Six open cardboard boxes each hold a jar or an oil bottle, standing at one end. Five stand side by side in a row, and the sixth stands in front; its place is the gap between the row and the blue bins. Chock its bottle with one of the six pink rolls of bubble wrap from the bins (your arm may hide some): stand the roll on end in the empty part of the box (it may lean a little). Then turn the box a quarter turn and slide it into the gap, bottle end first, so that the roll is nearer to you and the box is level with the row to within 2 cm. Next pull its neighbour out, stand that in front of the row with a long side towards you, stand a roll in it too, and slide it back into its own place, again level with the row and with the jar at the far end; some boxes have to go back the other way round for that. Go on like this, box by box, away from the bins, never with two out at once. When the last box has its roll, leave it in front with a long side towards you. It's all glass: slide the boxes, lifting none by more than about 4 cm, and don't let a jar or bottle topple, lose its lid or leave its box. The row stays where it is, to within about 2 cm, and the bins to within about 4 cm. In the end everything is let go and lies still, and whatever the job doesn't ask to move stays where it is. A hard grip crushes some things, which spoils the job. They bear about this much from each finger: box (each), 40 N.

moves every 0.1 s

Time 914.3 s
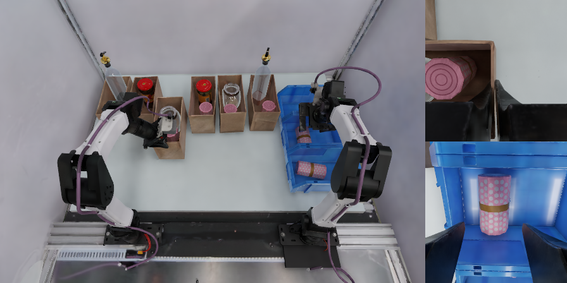C559 R590710387500589546600500500077 L455703368569572501500502400003

L497496563
L498496562
L498499556497501500498
L498501550496501500498
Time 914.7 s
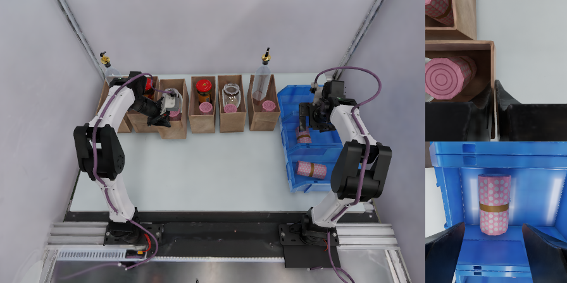C559 R590710387500589546600500500077 L455702390569572502499504400003

L498505538495501500498
L497509529495501500498
L496511516495501500498
L495512508495500500498
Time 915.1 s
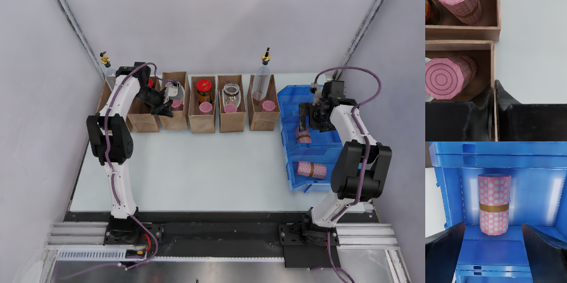C559 R590710387500589546600500500077 L456706402569573501499502400003

L495510502496500499498
L495507499497500499498
L495503499
L496502498
